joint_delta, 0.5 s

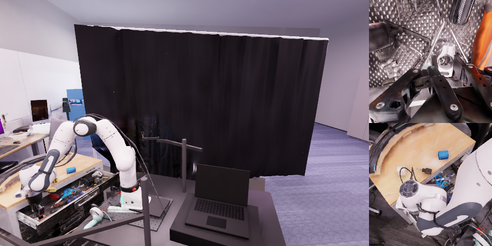R joints 29 28 6 -124 -2 150 -44, 449 326 -99, -5 2 -100, -98 18 5, 26. Camera -738 932 755, 31 -92 -24, -95 -32 0

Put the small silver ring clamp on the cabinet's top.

R497397491535517362589474
